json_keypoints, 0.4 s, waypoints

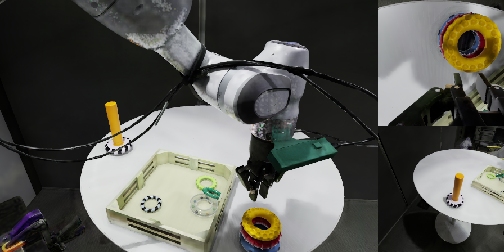R 600 -286 120, -4 -1 -100, -93 37 3, 26. Camera 175 -487 548, 61 63 -48, 72 -70 0
{"arm": {"points": [603.9, -284.8, 240.0, 621.1, -294.5, 119.4, 578.2, -277.2, 120.8]}}

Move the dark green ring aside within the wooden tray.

{"arm": {"points": [581.5, -159.1, 228.3, 603.7, -160.8, 108.1, 556.9, -158.6, 108.5]}}
